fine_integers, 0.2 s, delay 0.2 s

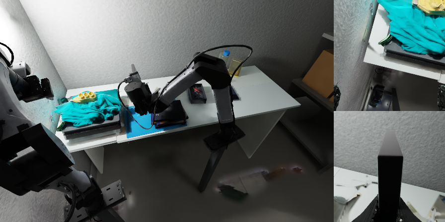R 364 -20 198, 96 -27 -7, -24 -94 25, 14. L 275 357 314, 48 1 -88, 1 -100 -1, 94. Camera -275 158 669, 62 -33 -72, -47 -88 0
36445,-2018,19780,20692,-193,18640,1382,27521,35722,31435,-30358,-111,-7742,9400

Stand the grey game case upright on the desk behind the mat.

42776,-1752,19624,20906,-2523,21120,0,27514,35716,31443,-30360,-108,-7744,9400
